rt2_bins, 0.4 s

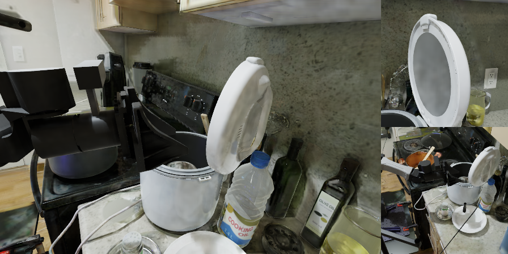R 530 -281 279, 96 -24 13, -24 -97 -1, 74. Camera 371 -536 433, 55 74 -38, 82 -56 10

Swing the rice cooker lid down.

0 125 115 127 129 125 128 0
